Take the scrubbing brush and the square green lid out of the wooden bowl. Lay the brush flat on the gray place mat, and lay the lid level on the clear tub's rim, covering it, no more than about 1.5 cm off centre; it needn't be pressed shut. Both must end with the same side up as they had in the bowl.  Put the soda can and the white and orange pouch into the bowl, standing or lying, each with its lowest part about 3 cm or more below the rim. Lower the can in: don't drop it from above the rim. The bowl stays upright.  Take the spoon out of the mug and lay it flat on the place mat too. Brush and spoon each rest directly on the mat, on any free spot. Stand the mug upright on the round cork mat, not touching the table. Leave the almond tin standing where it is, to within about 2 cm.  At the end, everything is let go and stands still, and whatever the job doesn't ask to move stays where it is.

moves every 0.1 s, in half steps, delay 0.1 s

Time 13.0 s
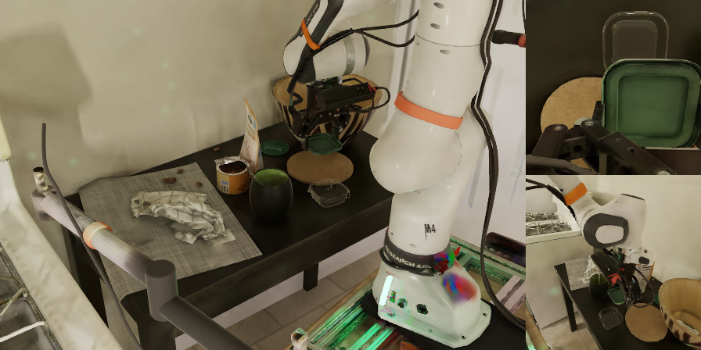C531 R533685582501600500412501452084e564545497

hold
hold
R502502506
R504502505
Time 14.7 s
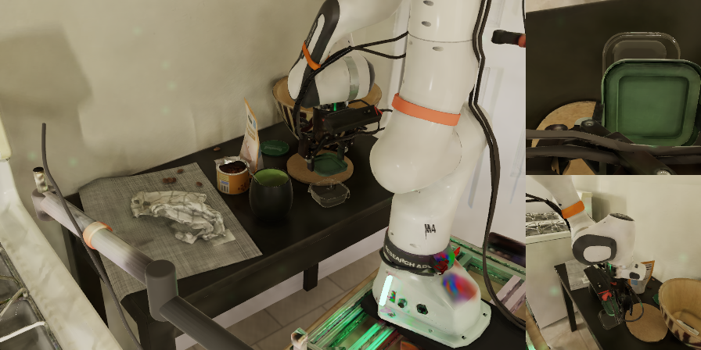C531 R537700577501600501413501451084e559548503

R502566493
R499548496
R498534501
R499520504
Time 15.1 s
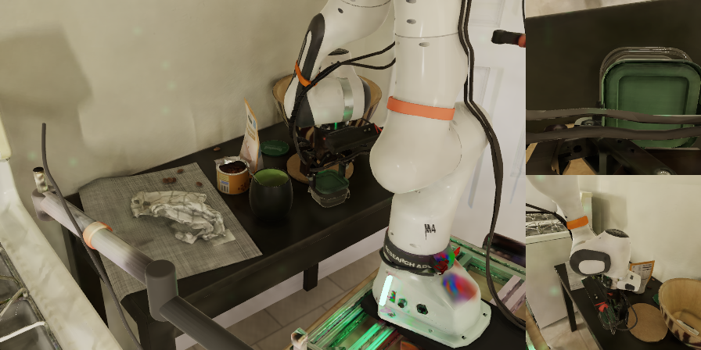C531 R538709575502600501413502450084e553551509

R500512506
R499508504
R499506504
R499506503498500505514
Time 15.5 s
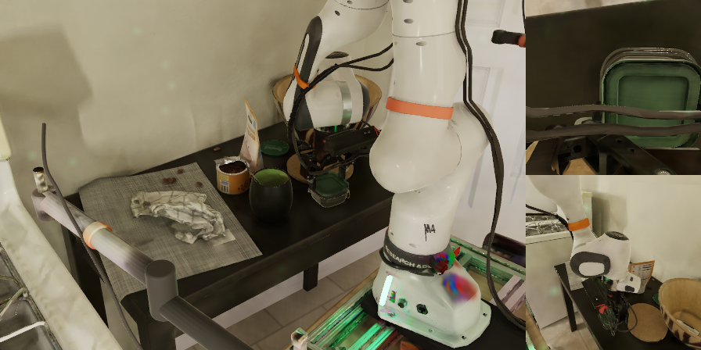C531 R538709575502600501413502450084e552552510

R497506503498500505506
R499506503499500503506
R501504502
hold
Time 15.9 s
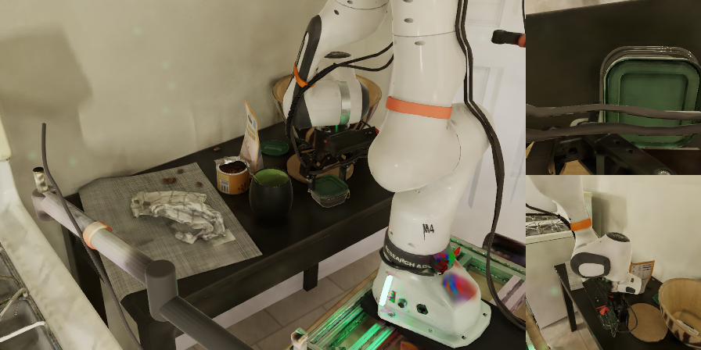C531 R538710576500600500413500450089e552552511

hold
hold
hold
hold
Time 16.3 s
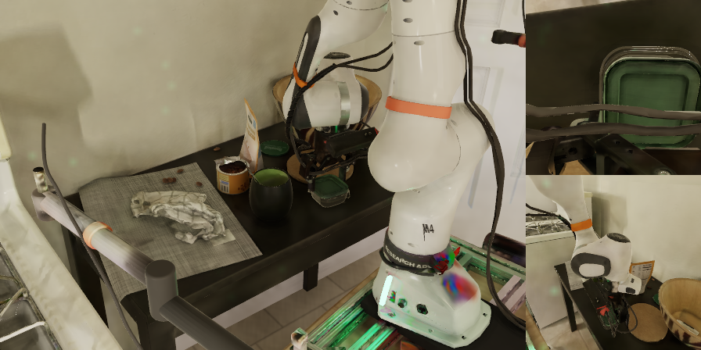C531 R538710576500600500413500450089e553552510

R500470500
R500442500
R503392516500508500500
R504350524497516499500
R507322542496528499500
R511312554496538499500
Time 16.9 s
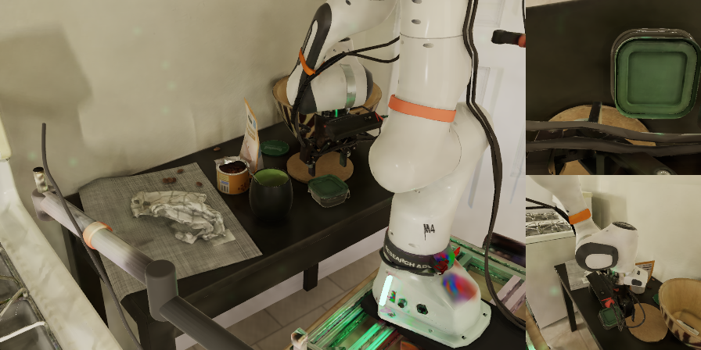C531 R538695582501600501411501454089e559548504

R519340584497554497500
R529374611496568495500
R539424639494580489494
R542462659492586488494
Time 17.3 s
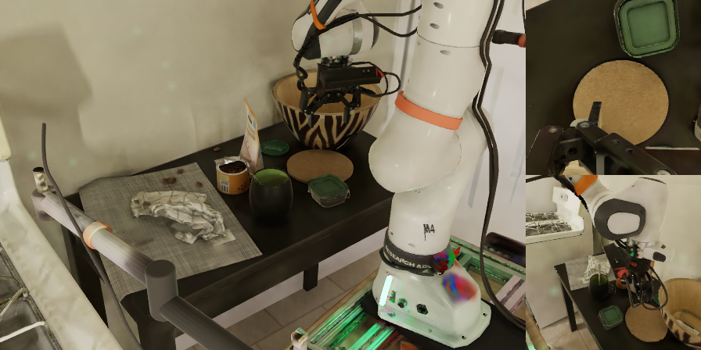C531 R540672598498600501402499482088e564547500

R538494673491592486493
R536512685490592484500
R533528688490592484500
R531536690490592484500
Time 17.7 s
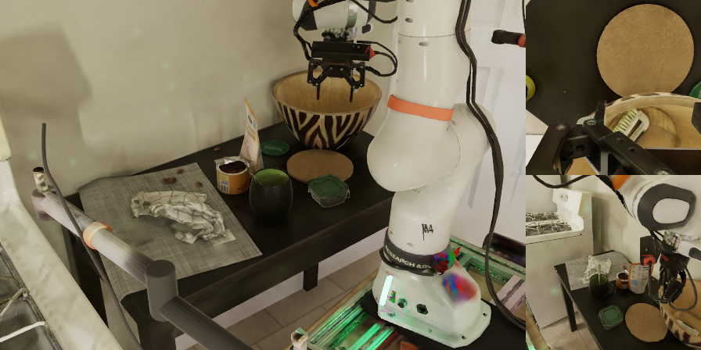C531 R545670622500600499404501527081e556554515

R529572672492584484500
R528602656493574486500
R520624610493552487500
R513632574494536489500
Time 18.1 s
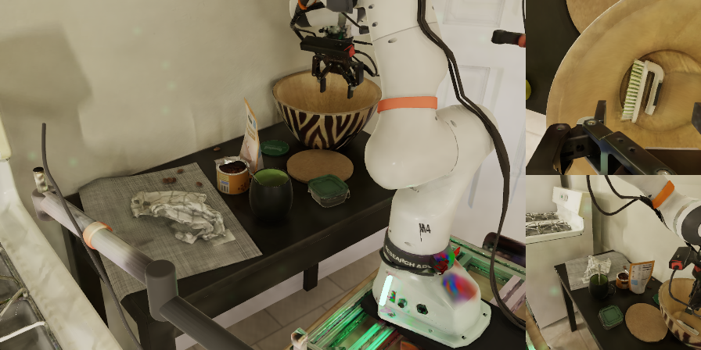C531 R548680643503600497419504558081e548568532

R504608541495522491500
R499578526497514492500
R496536518501508496500
R497506516501506497500
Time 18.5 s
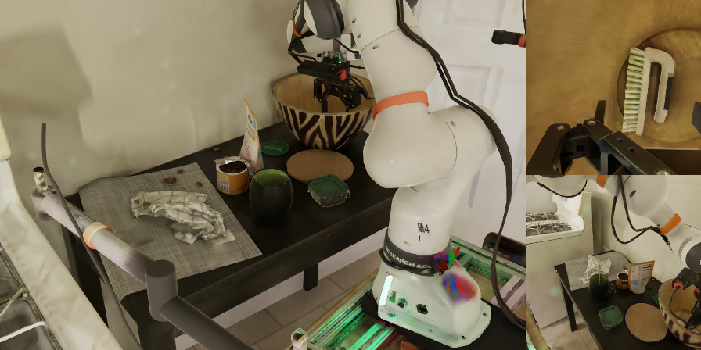C531 R550699648506600493425509565081e545582543

R498488511502506499500
R499484509502506499500
R499486504501506497500
R499488503499506498500
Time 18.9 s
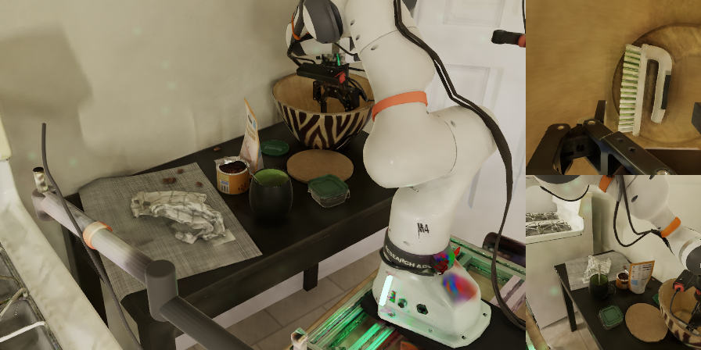C531 R549699650506600494425508566081e544584544

R500490500
R501492497
R502496495
R502496493
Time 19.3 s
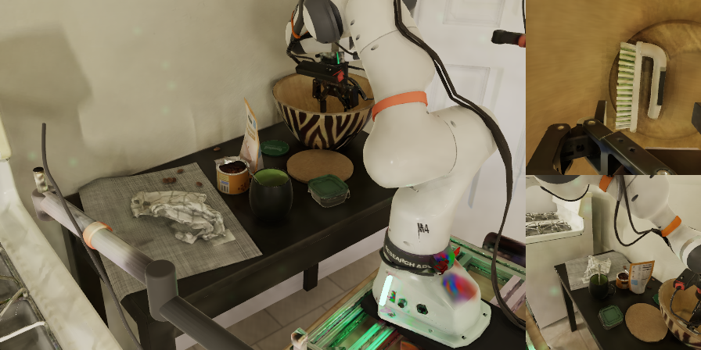C531 R549698650506600495427508567081e544584544

R504498494
R505498496
R506498498
R504498499
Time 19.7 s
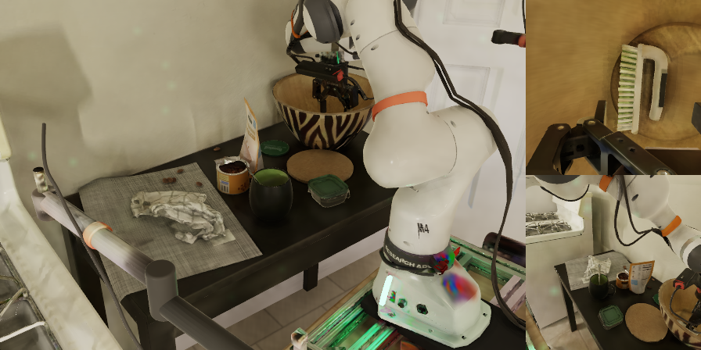C531 R549698650506600494427509567081e544584544

hold
hold
hold
R499528498
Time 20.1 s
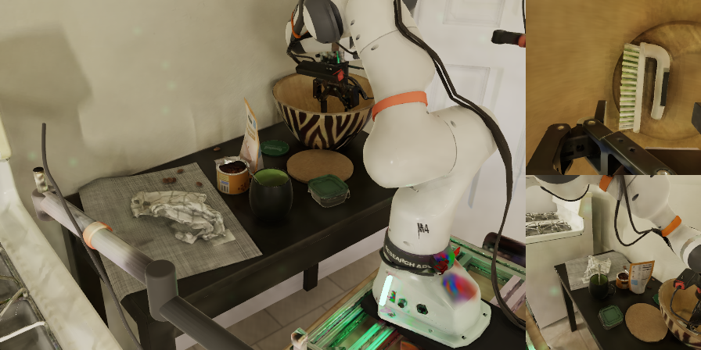C531 R549698650507600494427509567081e544584544

R499558498
R499576498
R503586501
R502574506
R499556509506502500500
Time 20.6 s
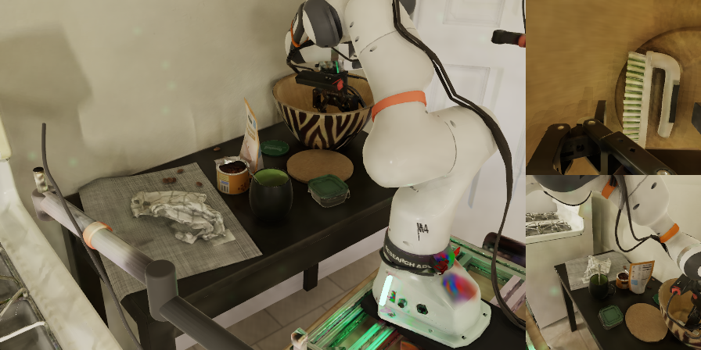C531 R550706648507599491426511567081e544587546

R498534511507502502500
R496520514507502502500
R496512512506502504500
R496510512506502504500
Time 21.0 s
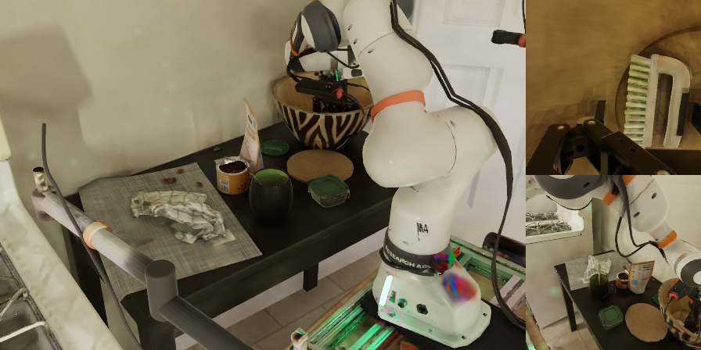C531 R550711648508599491427512567081e544589547

R496510512506502504460
R496510512506502504460
R495510510505502502460
R498510505503500501462
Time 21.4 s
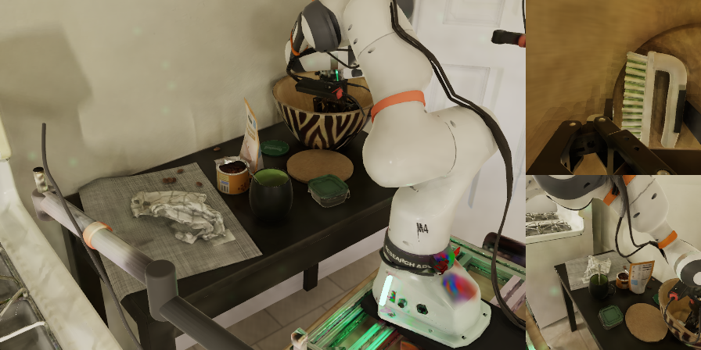C531 R550711649507600493427510568063e544589547

R498482501500498500473
R500456500500498500476
R494408500500498500476
R489360500500498500476
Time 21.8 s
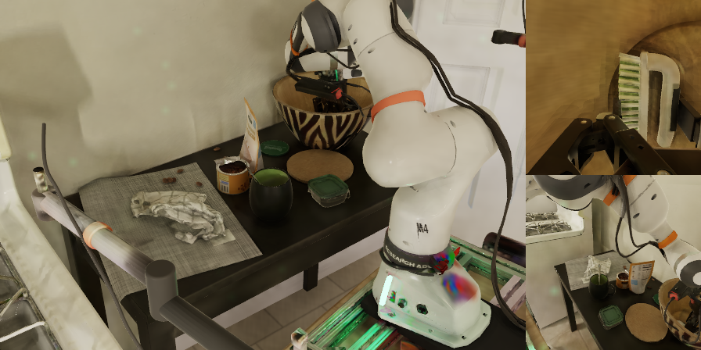C531 R549709650506600495427508568055e544588546

R478326493
R472308487
R470324481494500496490
R474346480495500493490
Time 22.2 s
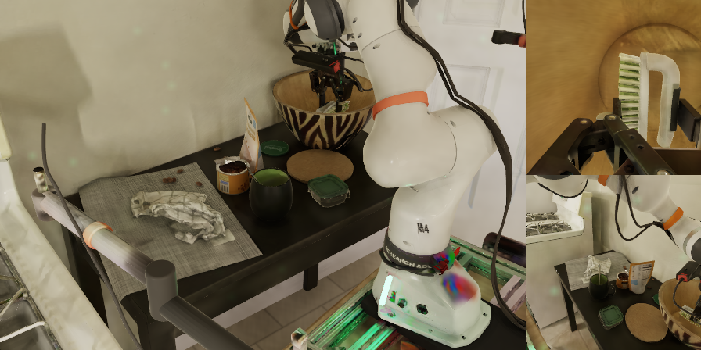C531 R545689653503600496426505568055e545581542

R484384480495500491490
R493414481495500491490
R502446482495502491490
R510468481494502489490
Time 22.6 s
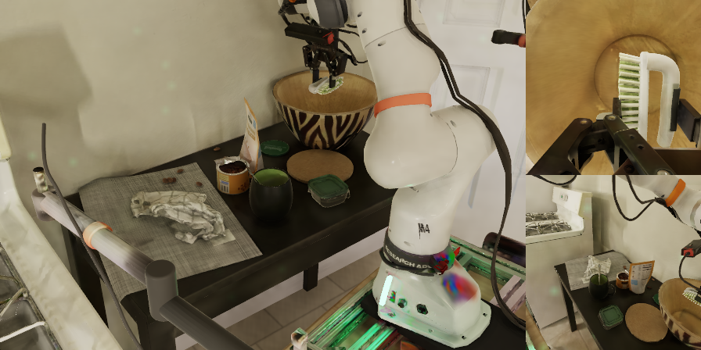C531 R540672652502600496426504567055e546575539

R513478483494502489490
R515482482494500489490
R514482485495500491490
R514482485497500491490
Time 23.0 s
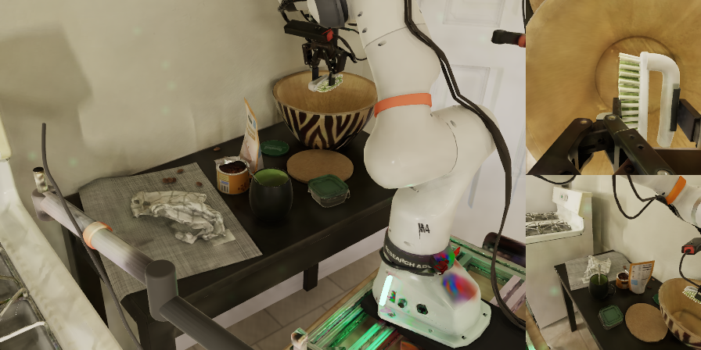C531 R540671652503600495427506568055e546575538

R509482488497500492490
R503486490
R502492493
R501496496
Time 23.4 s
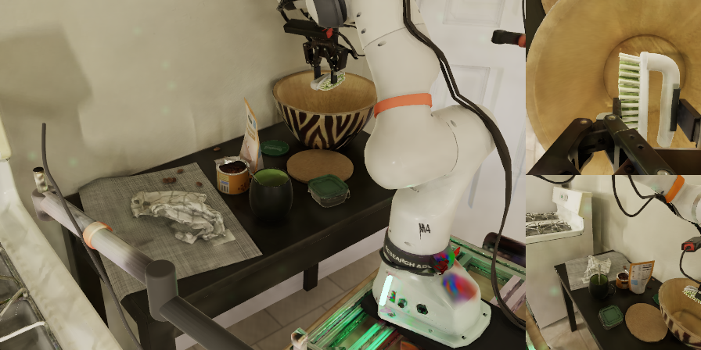C531 R541669651507600494427509567055e545575538

hold
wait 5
R490478484
R481452471
R449436429
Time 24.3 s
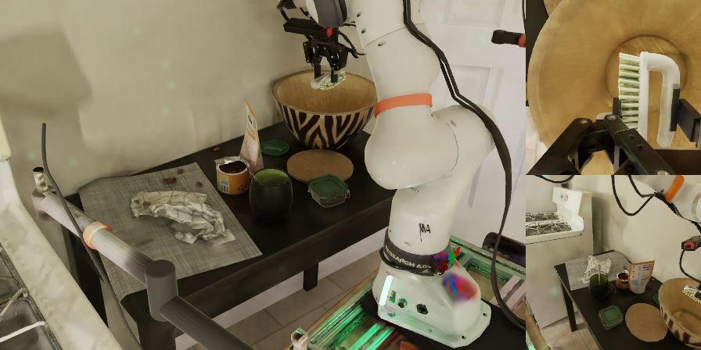C531 R541668650507600494427509568055e545573536

R423428391
R400446357
R392466334
R392486328
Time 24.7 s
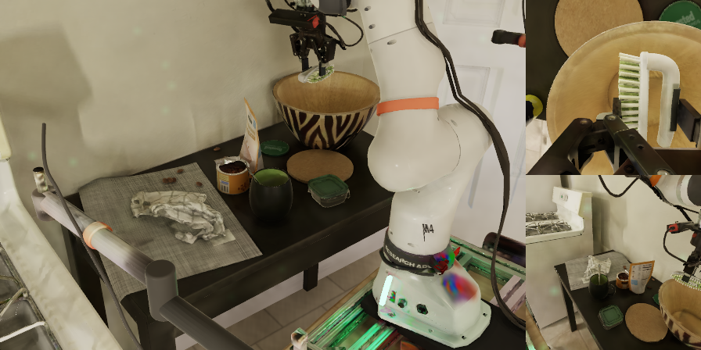C531 R529659637508599493427510567055e544564526

R397498331
R399502334504502505490
R398502337506502504490
R396498339506502504490
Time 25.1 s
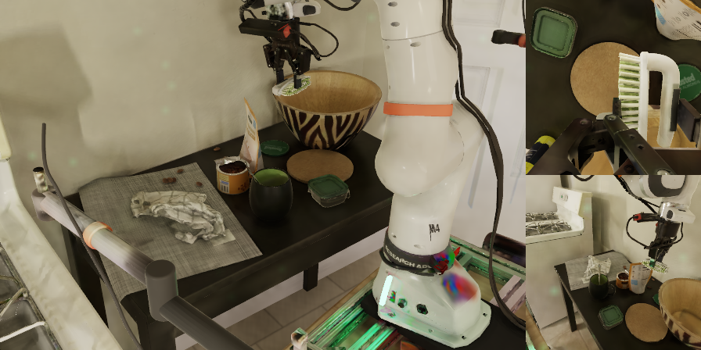C531 R510658609509599491427512567055e547553509

R393496343506502506490
R393496347506502506490
R394494351506502506490
R395494353506502506490
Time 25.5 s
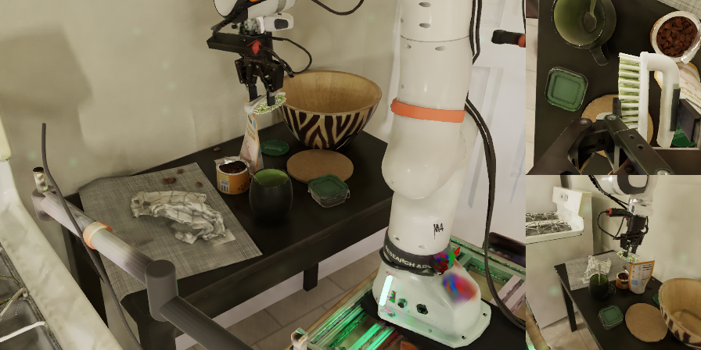C531 R493658584509599492427512567055e552548499

R393494355506502506490
R392496356506502504490
R392496358506502504490
R389496361506502504490
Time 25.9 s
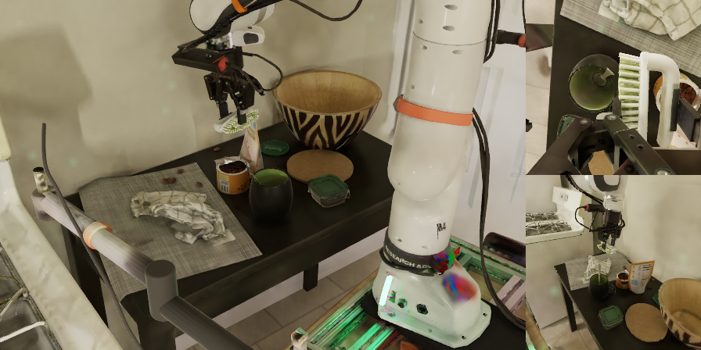C531 R479658562509599492427512567055e555546493

R388498364504502505490
R386500364504504505490
R384504363503504508490
R382530366501504508490
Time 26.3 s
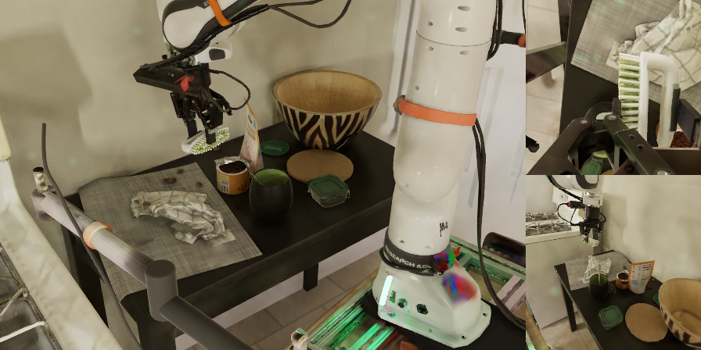C531 R464658539510599494427511567055e553546488

R381556368500506506490
R390602386498506505490
R398638403496506506490
R412666425495506504490
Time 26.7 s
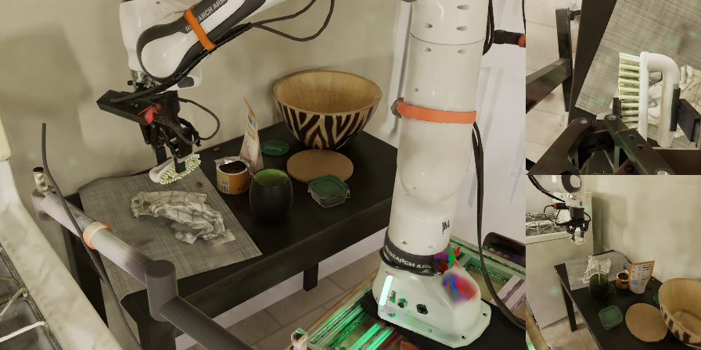C531 R448667516508600496426509567055e545548486

R424682440495506504490
R435678455495506504490
R440670464495506504490
R448650474495506504490
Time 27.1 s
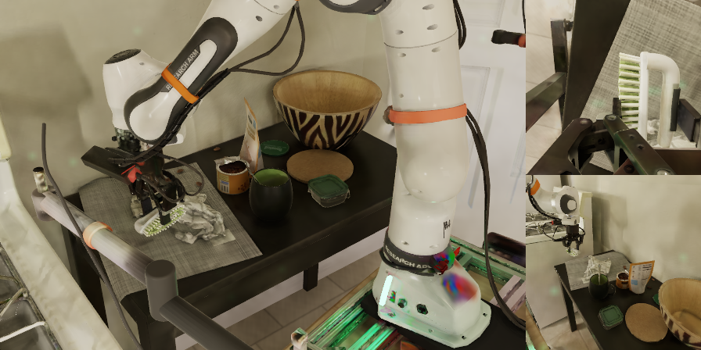C531 R443693508509600496426509567055e530555488

R452632483496506506490
R454604491496506506490
R458584496496506506490
R461560499498506505490
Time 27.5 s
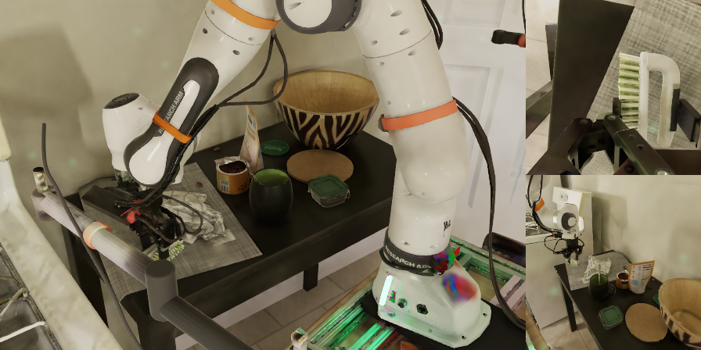C531 R441708506509599496426510567055e520562489

R464544500498506505490
R466528499498506505490
R468518499496506506490
R470512500496506506490
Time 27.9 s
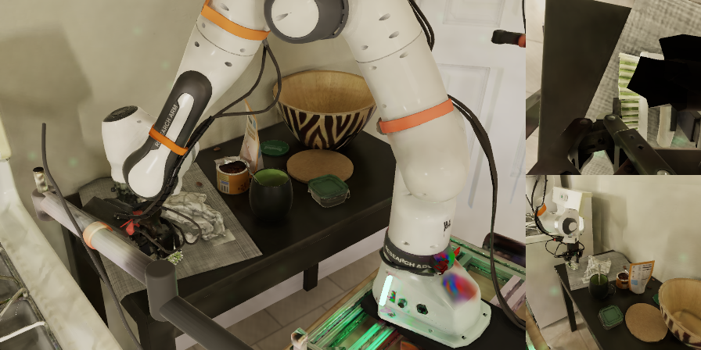C531 R440713506510599496426510567055e516565490

R472512499496506508490
R472512499498506505522
R474512499498506505522
R478512499498504505522
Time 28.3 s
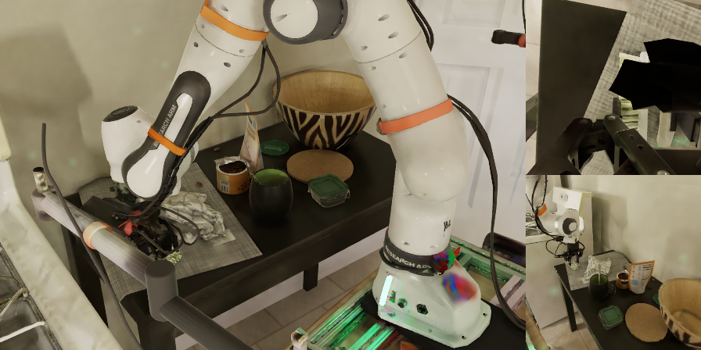C531 R439713506508600495427509568059e515566490

R483510500499502503514
R491506499
R496502499
hold
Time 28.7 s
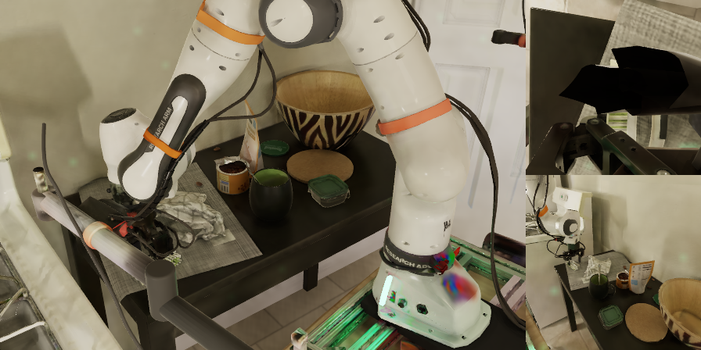C531 R436715506507600494428509569077e514567490

hold
R503498501
R504498501
R504498501
R504498501
R504498501
R504498501
R504498501
R505468502
R505440502
R513390519500496500500
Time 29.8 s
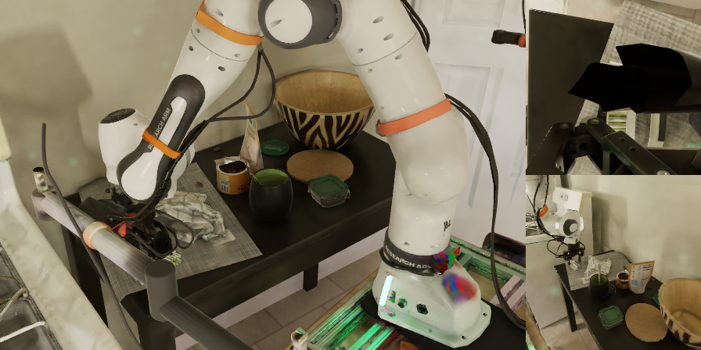C531 R436714505506600494428508568077e514566490

R525346534500490500500
R537318551500486500500
R549306561500484500500
R561312572500480500500
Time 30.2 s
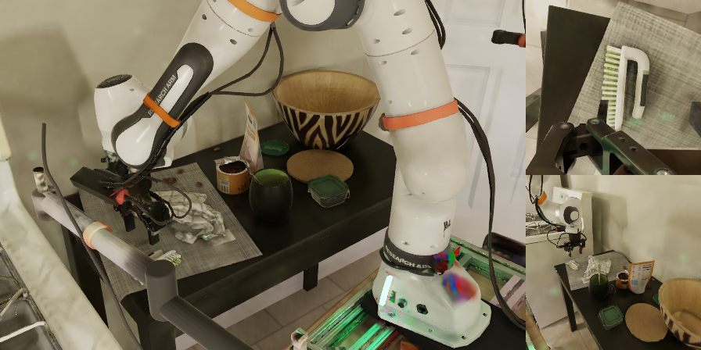C531 R435692511505600494424508564077e526558489

R569322582502478499500
R581348603503470501493
R588372624504464501493
R598414646504458501491
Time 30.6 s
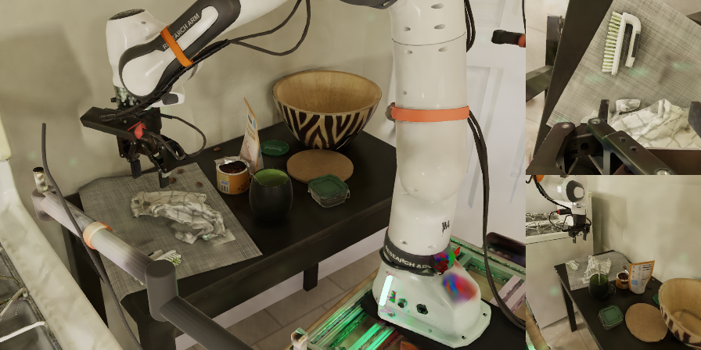C531 R442666524503600493415506553070e540550489

R603446659506454500500
R606476666506452500494
R606492666506450498500
R604498667506448498494
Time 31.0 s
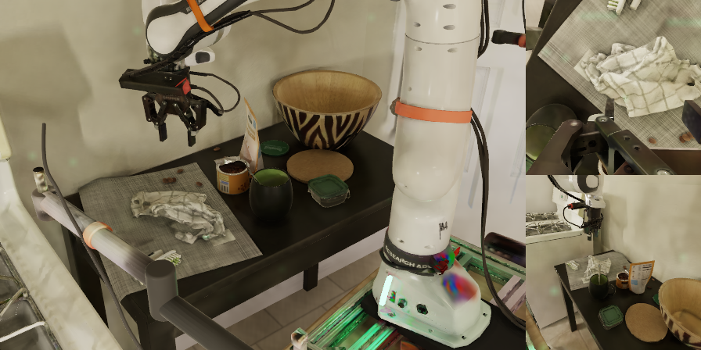C531 R454660545501600495406503534065e548547491

R599498666506448500500
R594498670506448500494
R586500675506448500500
R581502679508448499494
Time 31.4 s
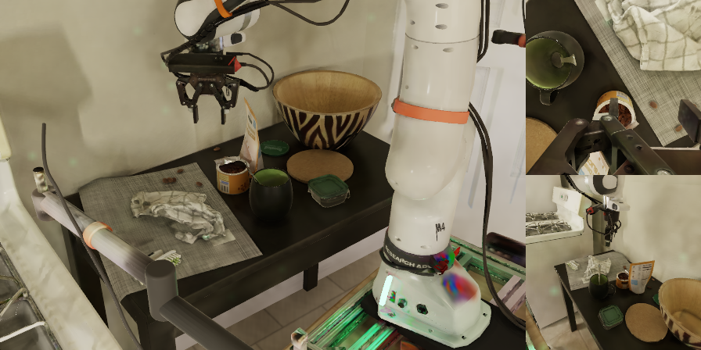C531 R469659569501600496400501508059e550548496

R577506681506448500500
R566508668506454500494
R559508653504458501500
R542508623504468499500
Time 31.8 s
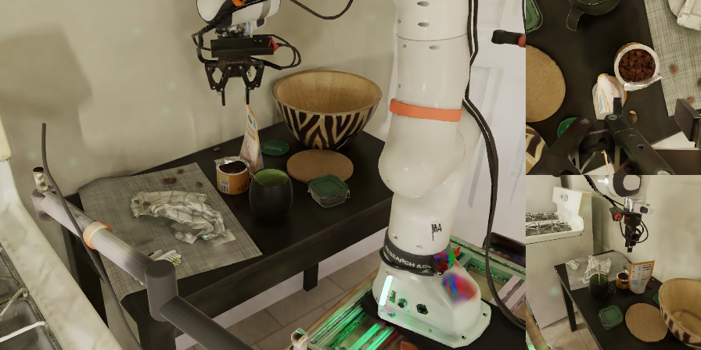C531 R482659593500600499402500482052e548550502

R530506597502474499500
R514506563501484497500
R505504538501492497500
R503502520
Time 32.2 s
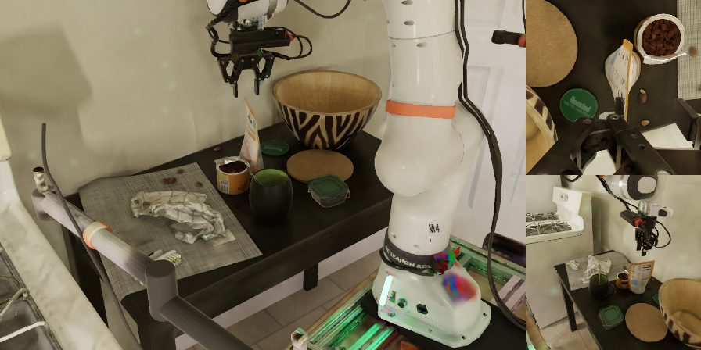C531 R487660606499600500405499469051e546553508

R503500514
R504500511
R504500511
R506500511
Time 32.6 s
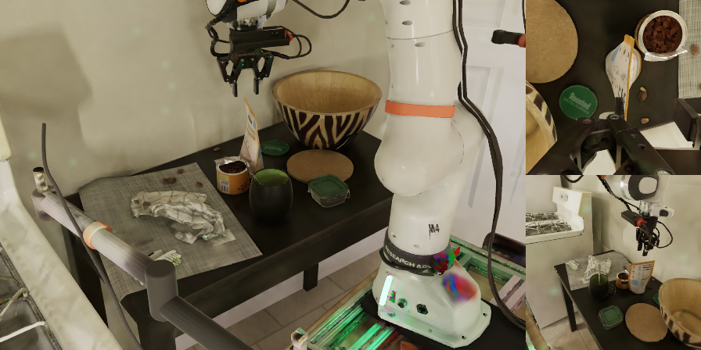C531 R486659607499600501405499469051e545553509

R505502509
R506502506
R505500502
hold
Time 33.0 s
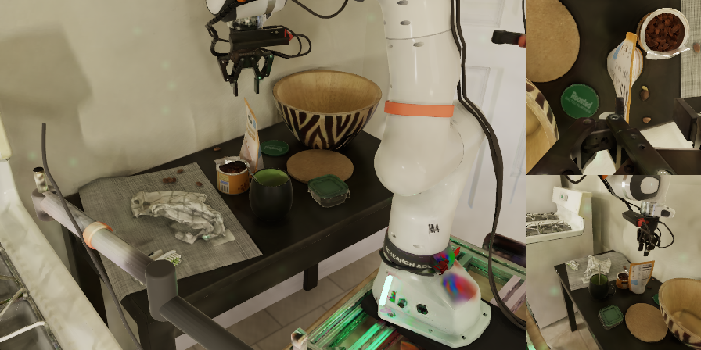C531 R487660608500600500405500469051e544554509

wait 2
R507526508500502500500
R514552514500504500500
R516580516500506500495
R511598513501504502495
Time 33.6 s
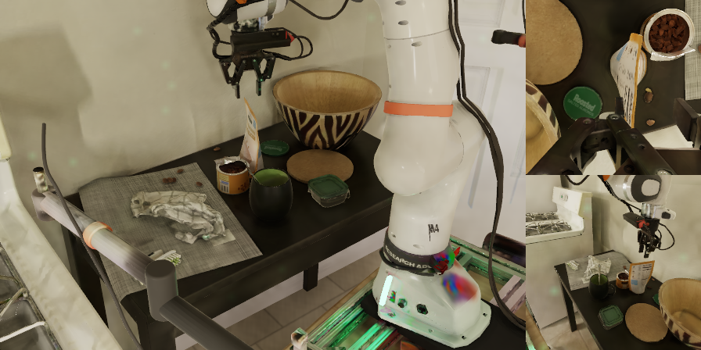C531 R489664609501600499404501470050e543555511

R504592505
R497576499
R494552496504502505500
R492534496505502507500
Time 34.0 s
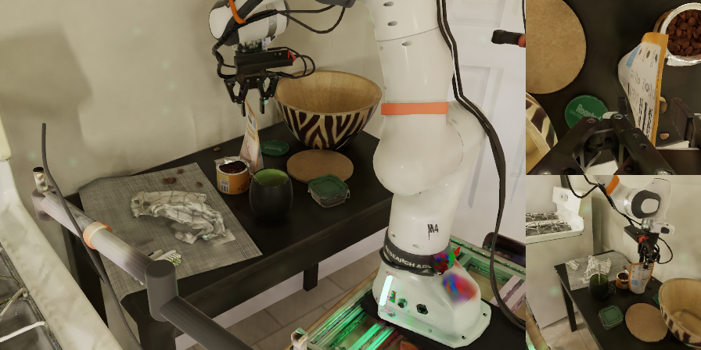C531 R491677610503600499404503471046e540558515

R490518495503502508500
R490508495503502508500
R490504495503502508460
R490504495503500508460
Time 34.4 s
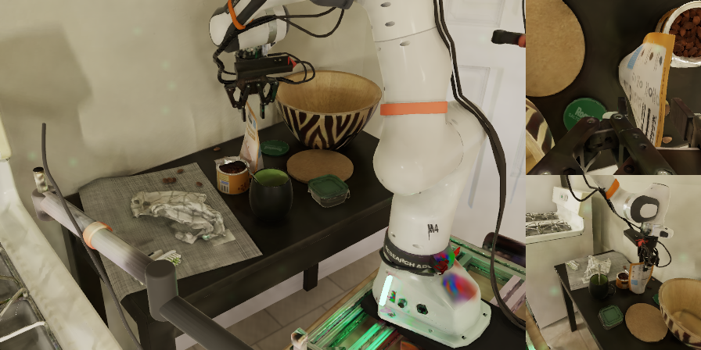C531 R491678610503600499404502471045e539559516

R490504495502500506460
R492504494502500506467
R501478496502502506478
R510452499501502504488
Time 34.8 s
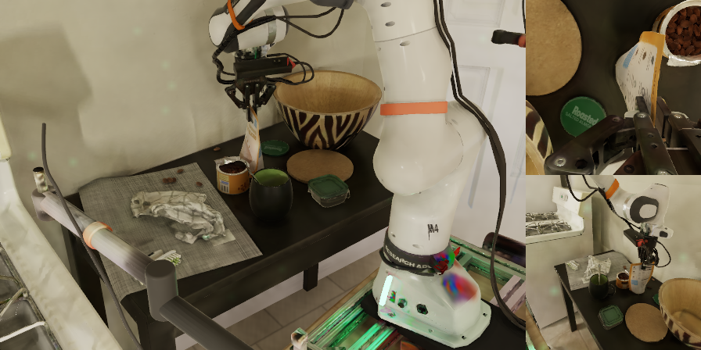C531 R490679610501600499404501472007e540559515

R529404503501500504494
R544362504501500502494
R549344502500500500494
R551342499
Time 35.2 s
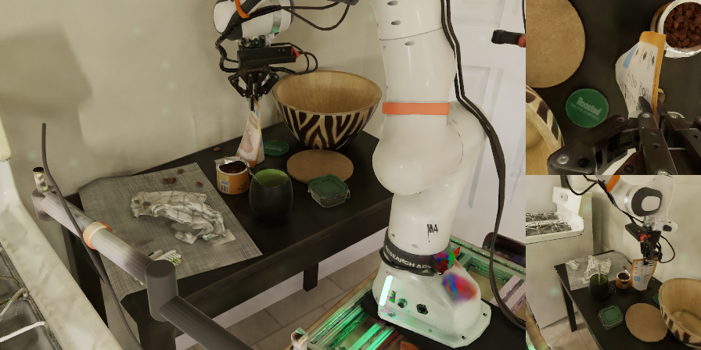C531 R493666612498600500404498472007e544556512

R542372498
R535402496498498494494
R527444497497498492494
R521470499499498492494
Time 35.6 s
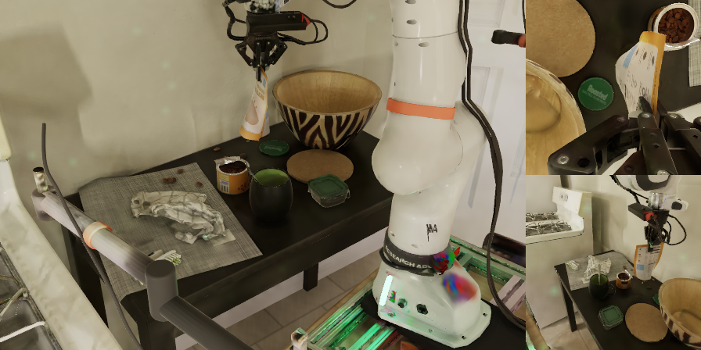C531 R496650612496600501404496472007e550552508

R519486500499498490494
R517490500499500490494
R517490500499500492494
R515488501499500492494
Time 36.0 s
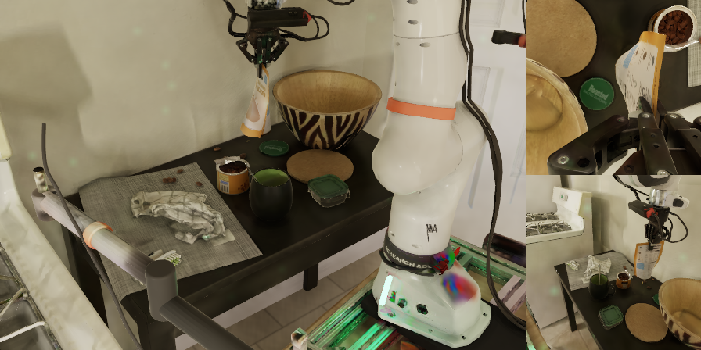C531 R497649612497600500404497472007e550551507

R513488502500500494494
R507490502
R503494501
hold
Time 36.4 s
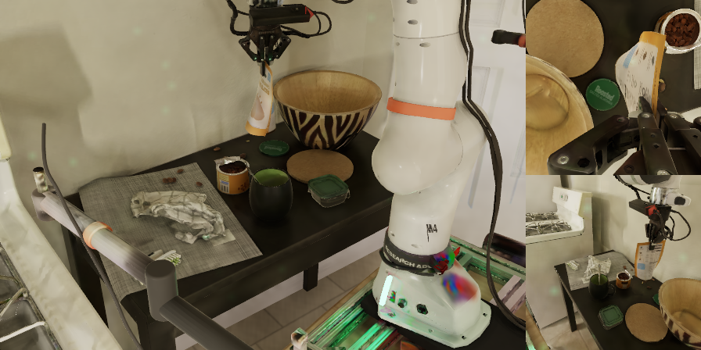C531 R499648612499600500404499471007e550551507

hold
R497502497
hold
hold
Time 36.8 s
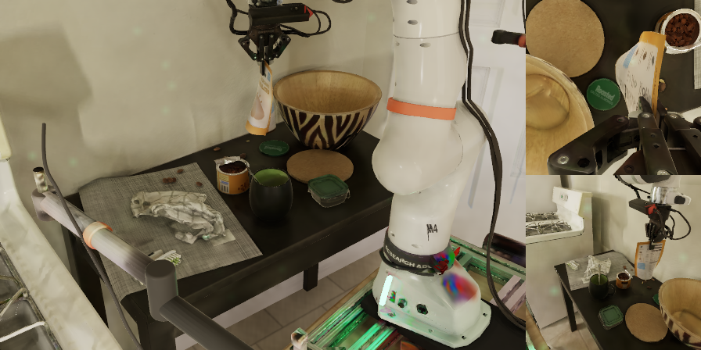C531 R498647612500600500404500472007e550551507

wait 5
R503474501
R503446503
R525408529500512500494
R545380554500520500494
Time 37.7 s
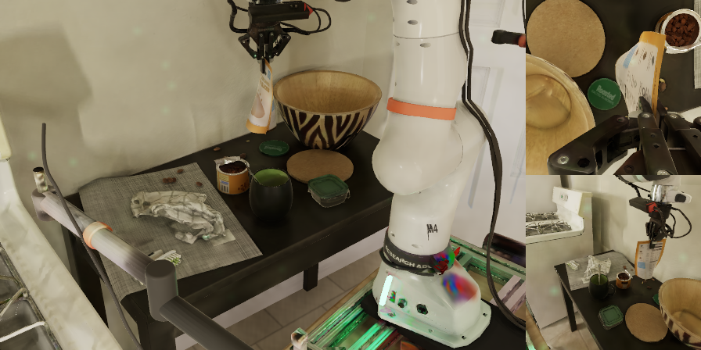C531 R499645612500600500404500472007e551551507

R576394590501534502494
R597422618501542502494
R608462638501550502494
R605492652499552503494
